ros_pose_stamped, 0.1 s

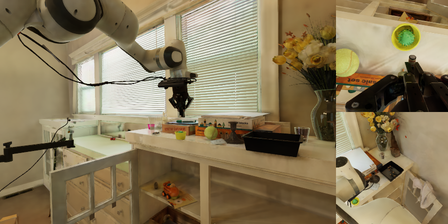R 768 154 126, 17 9 -98, -34 94 2, 9. Camera 197 -453 164, 62 78 -3, 78 -62 -2
pose: {position: {x: 0.7683, y: 0.1540, z: 0.1259}, orientation: {x: -0.172, y: 0.980, z: 0.029, w: 0.093}}
gripper: {position: 0.0091}

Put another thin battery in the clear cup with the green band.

pose: {position: {x: 0.7637, y: 0.2320, z: 0.1450}, orientation: {x: -0.173, y: 0.980, z: 0.018, w: 0.100}}
gripper: {position: 0.0000}
